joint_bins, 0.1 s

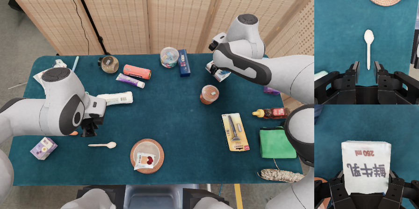R joints 143 -49 -139 -91 -38 125 -69, 692 -304 75, 0 -1 -100, 65 -76 1, 60. L joints 4 -19 -2 -159 -1 126 43, 309 261 157, -24 0 -97, -97 -7 24, 25. Camera 173 -16 854, 36 3 -93, 7 -100 -1

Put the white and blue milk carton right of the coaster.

123 136 132 117 131 130 129 63 128 128 128 128 128 128 128 75
